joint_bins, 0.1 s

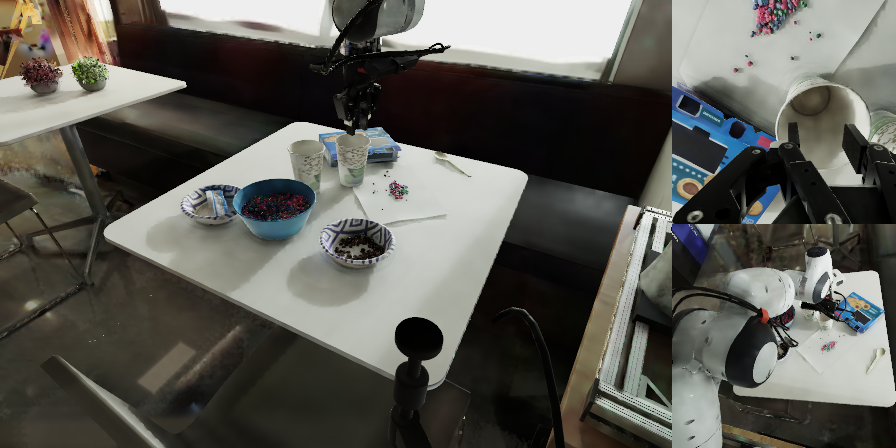R joints -13 41 0 -93 0 136 -5, 675 -159 148, 1 -1 -100, 15 99 -1, 41. Camera 147 624 525, 49 -65 -57, -80 -60 0

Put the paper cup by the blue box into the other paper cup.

128 128 128 128 129 128 128 115
